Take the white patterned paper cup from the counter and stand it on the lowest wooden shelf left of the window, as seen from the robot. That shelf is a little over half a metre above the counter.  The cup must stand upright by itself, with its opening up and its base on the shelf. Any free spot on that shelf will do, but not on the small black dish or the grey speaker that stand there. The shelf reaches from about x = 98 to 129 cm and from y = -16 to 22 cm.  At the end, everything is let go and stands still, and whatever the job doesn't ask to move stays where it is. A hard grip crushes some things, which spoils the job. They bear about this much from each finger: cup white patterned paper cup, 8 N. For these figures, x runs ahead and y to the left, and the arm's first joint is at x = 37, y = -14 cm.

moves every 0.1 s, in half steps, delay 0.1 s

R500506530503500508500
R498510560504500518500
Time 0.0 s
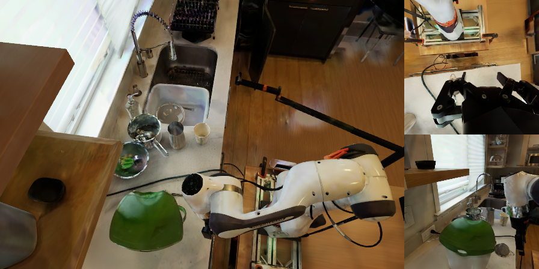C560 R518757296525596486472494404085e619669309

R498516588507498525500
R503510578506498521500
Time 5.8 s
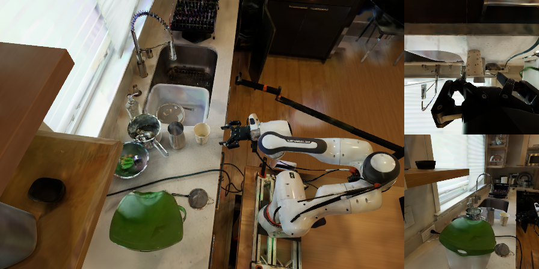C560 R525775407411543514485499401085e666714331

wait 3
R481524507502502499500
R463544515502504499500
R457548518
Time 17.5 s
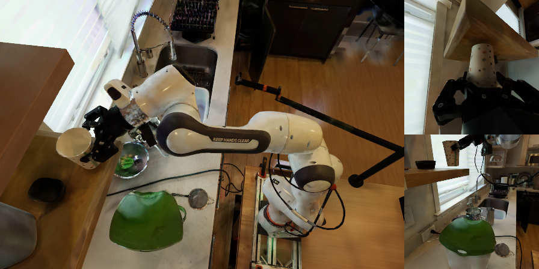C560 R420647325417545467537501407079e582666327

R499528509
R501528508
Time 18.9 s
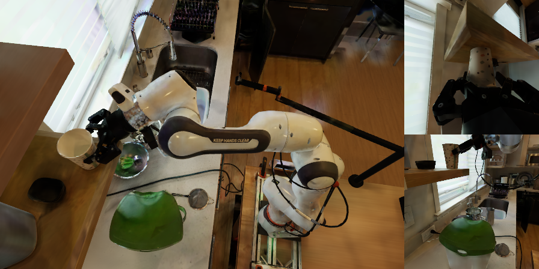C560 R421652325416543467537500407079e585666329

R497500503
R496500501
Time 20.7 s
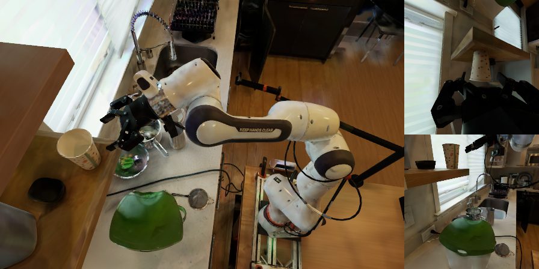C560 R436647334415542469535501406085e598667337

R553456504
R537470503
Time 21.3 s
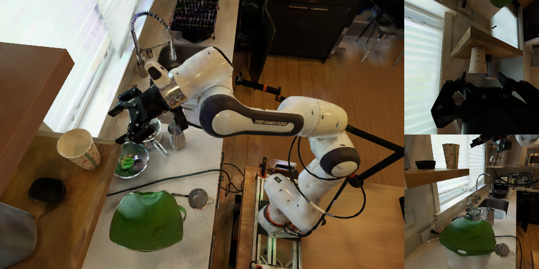C560 R442641335415542467536501407085e602668338

R506500500
R503498503
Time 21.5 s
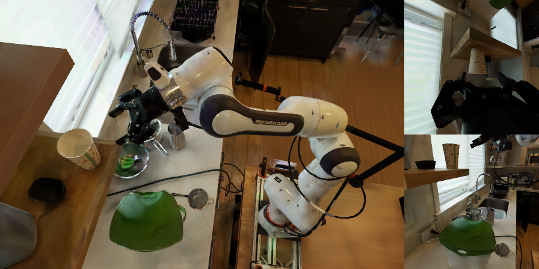C560 R443641334416543467537500407085e602668338

hold
hold
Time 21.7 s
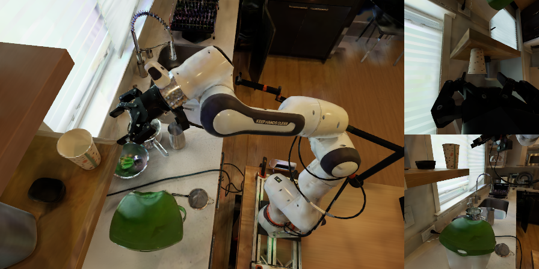C560 R443641335416543467537500407085e602668338

hold
hold
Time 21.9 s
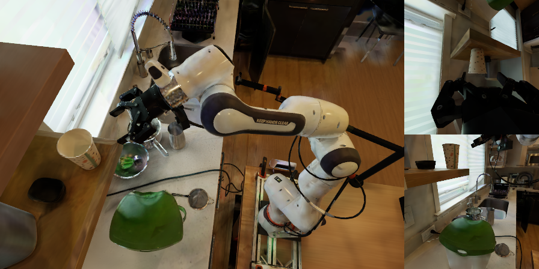C560 R443641335416544467537500407085e602668338

hold
hold
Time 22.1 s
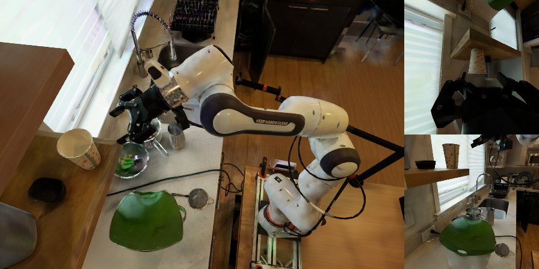C560 R443641335416544467537500407085e602668338

hold
hold
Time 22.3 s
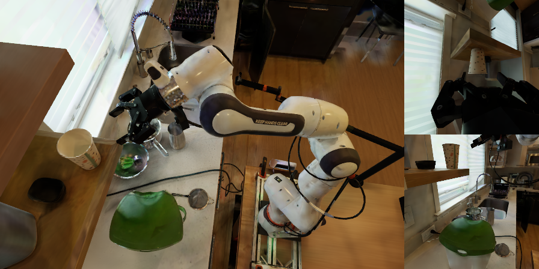C560 R443641335416544467536500407085e602668338

hold
hold
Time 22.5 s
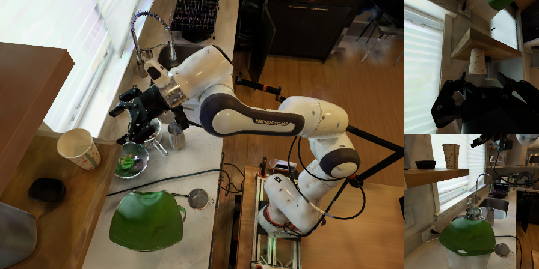C560 R443641335416544467536500407085e602668338

hold
hold
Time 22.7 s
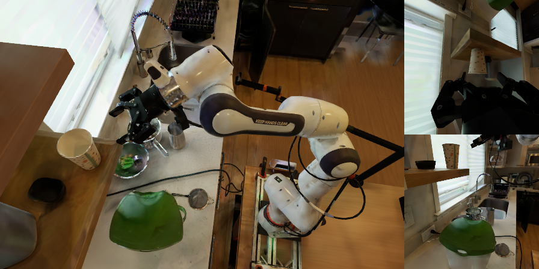C560 R443641335416544467536500407085e602668338

hold
hold
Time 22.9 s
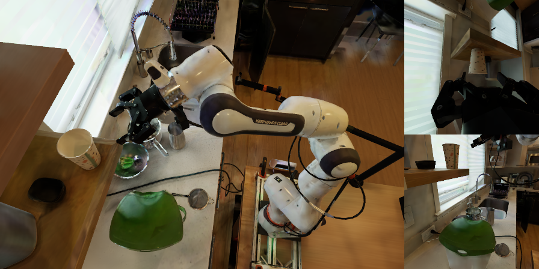C560 R443641335416544467536500407085e602668338

hold
hold
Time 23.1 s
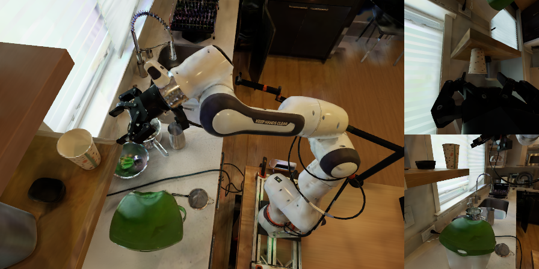C560 R443641335416544467536500407085e602668338

hold
hold
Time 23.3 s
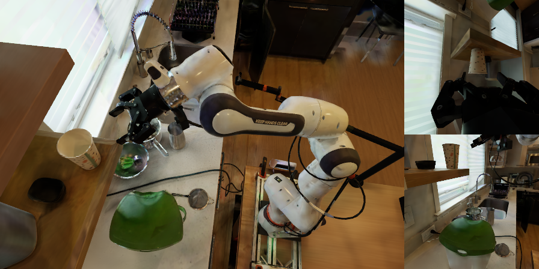C560 R443641335416544467536500407085e602668338

done
